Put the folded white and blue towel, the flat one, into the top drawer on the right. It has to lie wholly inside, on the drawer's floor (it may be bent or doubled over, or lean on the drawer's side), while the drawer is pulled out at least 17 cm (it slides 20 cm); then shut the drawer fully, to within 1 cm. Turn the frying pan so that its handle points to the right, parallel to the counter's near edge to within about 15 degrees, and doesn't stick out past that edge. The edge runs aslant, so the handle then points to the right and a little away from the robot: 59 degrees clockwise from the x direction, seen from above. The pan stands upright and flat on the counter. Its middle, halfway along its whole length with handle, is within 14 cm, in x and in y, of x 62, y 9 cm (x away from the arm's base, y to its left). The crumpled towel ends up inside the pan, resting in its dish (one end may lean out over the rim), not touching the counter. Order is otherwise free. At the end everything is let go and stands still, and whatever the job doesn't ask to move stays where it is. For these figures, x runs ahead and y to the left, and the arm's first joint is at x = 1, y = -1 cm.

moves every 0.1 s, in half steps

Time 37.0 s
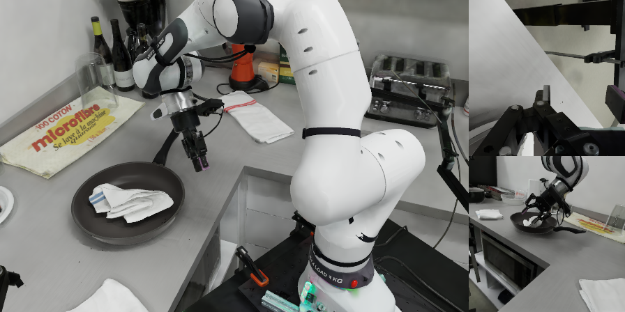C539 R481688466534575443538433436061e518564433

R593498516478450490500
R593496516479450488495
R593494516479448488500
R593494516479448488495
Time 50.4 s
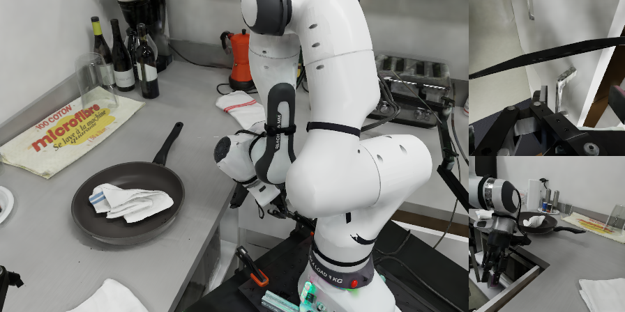C539 R548724469562577516532456584068e532562438

R496480543496488513500
R504482538497490510500
R507484535498490508500
R509484534498492506500
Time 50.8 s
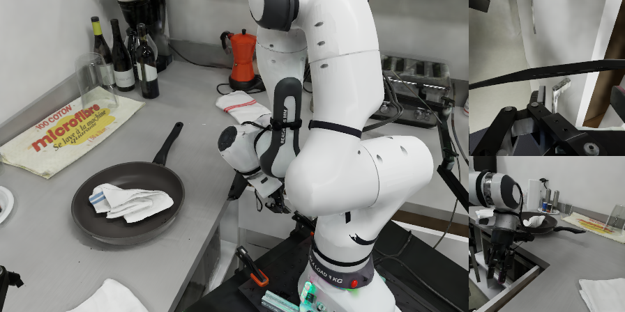C539 R545723472555582517533460586069e535559437

R509486534498492506500
R511486534498492506500
R512486532499492504500
R516488530500494500500
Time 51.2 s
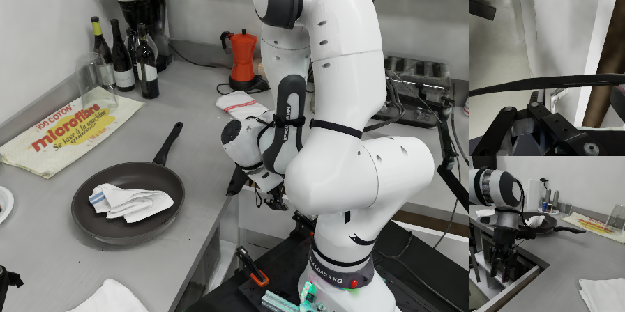C539 R544722474551585516533464587069e537558436

R520490526
R521490523
R521492521
R521492521
